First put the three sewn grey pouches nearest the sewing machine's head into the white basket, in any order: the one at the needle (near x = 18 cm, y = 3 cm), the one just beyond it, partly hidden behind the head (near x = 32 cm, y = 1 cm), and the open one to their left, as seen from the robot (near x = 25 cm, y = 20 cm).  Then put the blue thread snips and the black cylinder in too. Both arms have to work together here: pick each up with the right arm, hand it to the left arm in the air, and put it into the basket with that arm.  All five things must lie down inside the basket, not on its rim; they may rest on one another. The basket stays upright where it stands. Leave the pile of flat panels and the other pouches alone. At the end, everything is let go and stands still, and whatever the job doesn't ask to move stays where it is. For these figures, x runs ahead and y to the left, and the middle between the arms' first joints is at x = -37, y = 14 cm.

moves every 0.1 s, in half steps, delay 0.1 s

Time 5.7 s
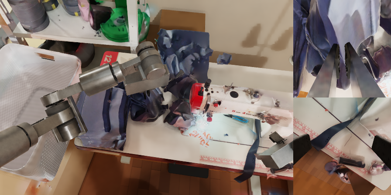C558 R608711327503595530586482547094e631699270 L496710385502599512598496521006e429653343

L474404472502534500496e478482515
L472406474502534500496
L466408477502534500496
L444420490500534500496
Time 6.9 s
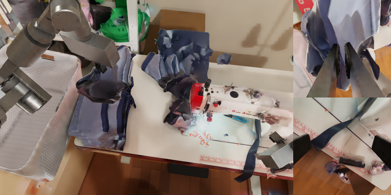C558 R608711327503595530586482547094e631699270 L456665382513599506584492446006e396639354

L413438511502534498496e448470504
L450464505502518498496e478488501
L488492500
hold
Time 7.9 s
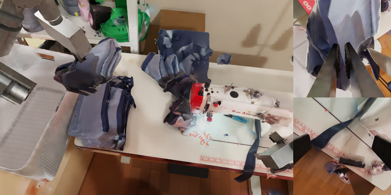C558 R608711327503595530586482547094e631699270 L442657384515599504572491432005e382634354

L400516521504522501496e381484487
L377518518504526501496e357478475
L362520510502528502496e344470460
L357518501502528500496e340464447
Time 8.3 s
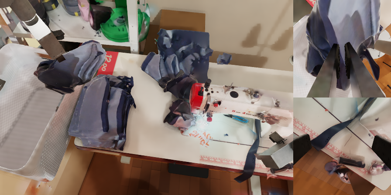C558 R608711327503595530586482547094e631699270 L418661387516599503557494418005e358630349

L359514491502524498496e349462434
L370510481502520498496e366462427
L389508476502518498496e390464429
L418504478502512498496e418470441
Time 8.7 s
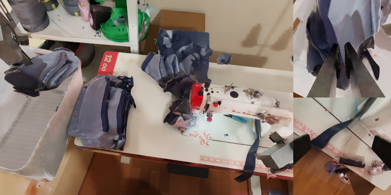C558 R608711327503595530586482547094e631699270 L392663384518598502542494409005e332623338

L451502485500506498496e454482462
L481502495e482492485
L496500499
hold
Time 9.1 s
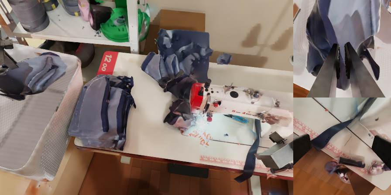C558 R608711327503595530586482547094e631699270 L386664382519598501539494408005e323620331

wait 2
L494520501500504502496e493506493
L479570495503512504496e474522478
L457632482503522508496e451540453
L437680459501532510496e435544433
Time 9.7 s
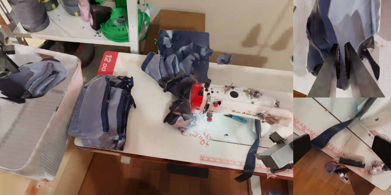C558 R608711327503595530586482547094e631699270 L382677381517599502530496405005e318623326

L428702426501542510496e429536420
L427702392498550510496e430522413
L434680366493552507496e442504420
L449644360492548501496e453490430
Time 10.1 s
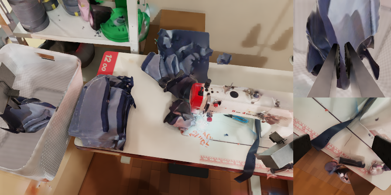C558 R608711327503595530586482547094e631699270 L368718361511599496494497400005e306628311

L464600378492538499496e468484448
L480556418494524499496e483488470
L493522467498510500496e494494489
L497504494
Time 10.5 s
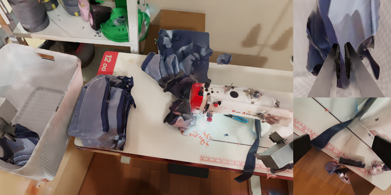C558 R608711327503595530586482547094e631699270 L364732343510599490475493404005e300627303

hold
hold
hold
L500510500
L500520500
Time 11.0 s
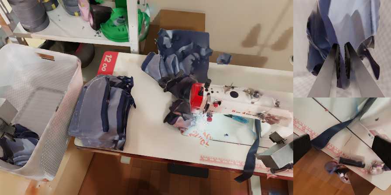C558 R608711327503595530586482547094e631699270 L364732343510599491474494404005e300627303

L500520500
L500516500e499534492
L500508500500498500536e499530492
L499506494498500500536
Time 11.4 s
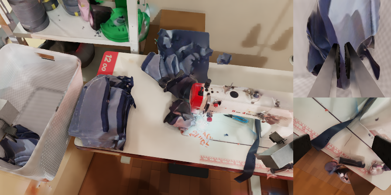C558 R608711327503595530586482547094e631699270 L363736343510599491475493403020e300630302

L500502498498500500520
hold
hold
hold
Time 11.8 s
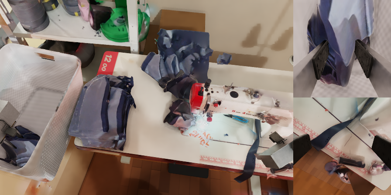C558 R608711327503595530586482547094e631699270 L364736343510599490475493404040e301633304

L530468522497488496500
L559436546493474493500
L572428562495478493500
L571432566497484496500e547546558
L571434568497488496505e554542565
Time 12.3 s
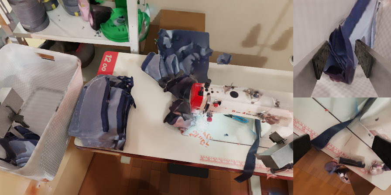C558 R608711327503595530586482547094e631699270 L376723354515598488490489401040e307637312

L573436568497488496505
L571432568499488496500
L571432568499490496500
L571434568497488496505
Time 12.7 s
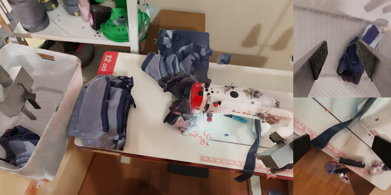C558 R608711327503595530586482547094e631699270 L390709368518598488499488401045e320641326

L571434568497488496505
L571432568497488496500
L571432568497488496500e586494560
L573432568497488496505e591494557
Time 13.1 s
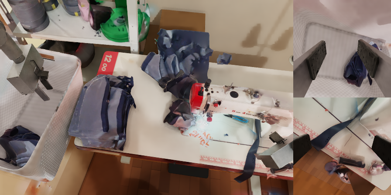C558 R608711327503595530586482547094e631699270 L404696382521597487508485401049e336637339

L573434566497488496505
L571434566499488496500
L571434566499488496500
L571432566497488496505e607462541
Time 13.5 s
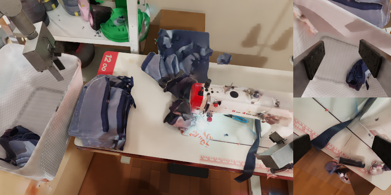C558 R608711327503595530586482547094e631699270 L419683397525596488517483403054e354632349

L571432566497488496505e616458535
L546462536498494498500
L515486508
hold
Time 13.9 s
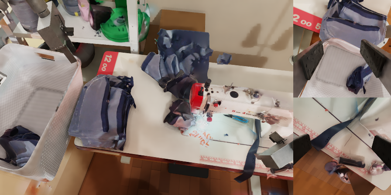C558 R608711327503595530586482547094e631699270 L428674405527596488522482404058e369626354

hold
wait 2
L525518502e512512502
L589564503502496502500e553538506
L675616494507492503500e600570507
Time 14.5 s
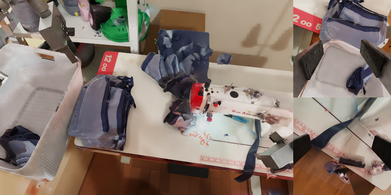C558 R608711327503595530586482547094e631699270 L435679406526596490525483405058e377631354

L748650467508492499500e641596499
L793652430509494491500e663606482
L680586447505498491500e599564483
L681566427504500487500e595558472
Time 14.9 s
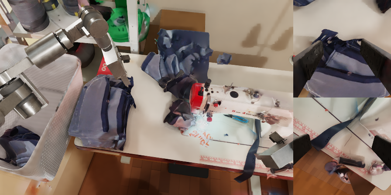C558 R608711327503595530586482547094e631699270 L484706396530595495527487405058e402647351

L737568396505496479500e623568455
L743552369502502475500e622566448
L647522413502502484500e574538465
L557506463501502494500e528514486
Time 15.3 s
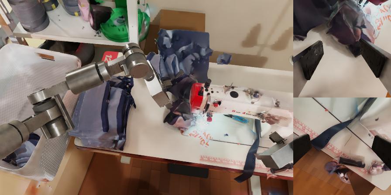C558 R608711327503595530586482547094e631699270 L525716376543590499527485405058e420657345

L509502493
hold
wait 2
L504512501
L509522503
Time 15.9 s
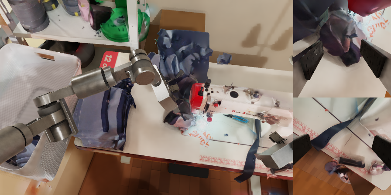C558 R608711327503595530586482547094e631699270 L526716376543590499528486405058e423659343

L510526501
L508518499e517526481
L508518501500498500500e519528479
L512524498
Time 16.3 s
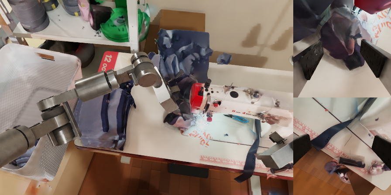C558 R608711327503595530586482547094e631699270 L528721377543590500529486405058e425662341

L510522499
L508520501
L508520501
L506512501500498500460
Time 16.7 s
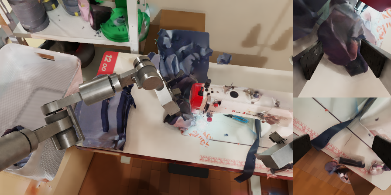C558 R608711327503595530586482547094e631699270 L530725377543590500529486405058e428664339

L502504500500498500460e507508493
L500500500500500500460
L500502498500500500477
L500500500500500500493
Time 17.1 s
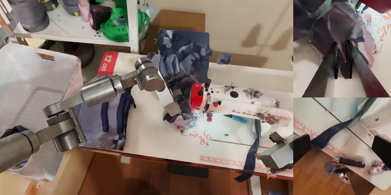C558 R608711327503595530586482547094e631699270 L531725376544590500529486405009e428665338

L500500500500500500492
L500500500500500500492
L488498498498502500492
L477496497
L472496500498502502493
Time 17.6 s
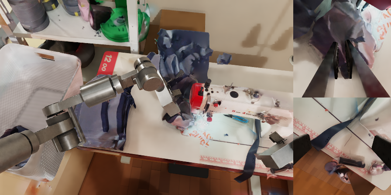C558 R608711327503595530586482547094e631699270 L528725376543590499529486405009e427665339

L472496500
L472496500498502502493
L470496500497502505493
L471494498
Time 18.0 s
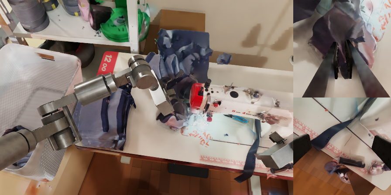C558 R608711327503595530586482547094e631699270 L522725376541591497527484405009e423666340

L473494498498502502493
L474494500
L474490502498502502493
L472490502496502503493
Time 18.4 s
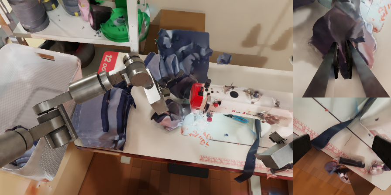C558 R608711327503595530586482547094e631699270 L516724375539592495527484405008e419666341

L474488502e490502501
L474488502498502502493e490502501
L474486502498502502493
L474488502496502503493
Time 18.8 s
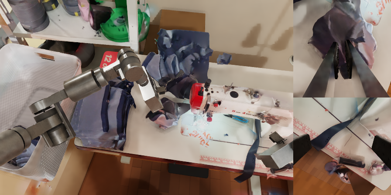C558 R608711327503595530586482547094e631699270 L511722376537592493526482405008e417664343

L470454517497502505493
L468418527497502507493
L464402532497498505493
L464400530497496505493
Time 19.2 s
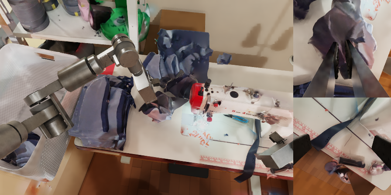C558 R608711327503595530586482547094e631699270 L504707380535593490525480405008e414657347

L446410516498482502493
L432418502500472500493
L419428496502468500493
L416428492504464497493
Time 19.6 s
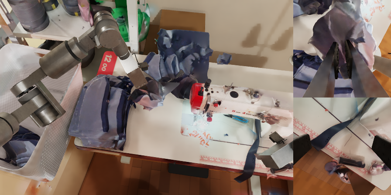C558 R608711327503595530586482547094e631699270 L491689382535594496543480412008e405651350

L416428492504464497493
L414430493502464500493
L414428491502464500493
L416428490502464498493e464496501
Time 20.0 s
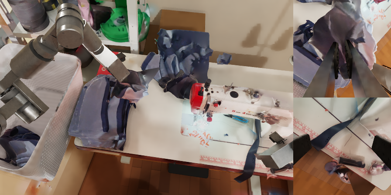C558 R608711327503595530586482547094e631699270 L473675379535593507565481427008e392651352

L416428492502464498493e472494500
L416428492502464498493
L451458495502480500493
L488488500
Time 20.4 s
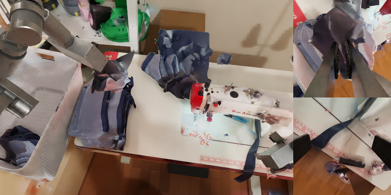C558 R608711327503595530586482547094e631699270 L458661378534593517580481443008e386648352

hold
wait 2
L484502504500494502493e484498500
L445506514501482506493e447482500
L396510524502466512493e401464499
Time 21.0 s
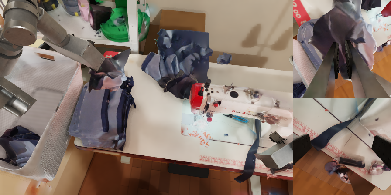C558 R608711327503595530586482547094e631699270 L453662379531593518584482448008e378645352

L352512524500452516493e363444488
L320514517499442518493e342430473
L307514505499436518493e338422455
L308512488499438518493e346420442
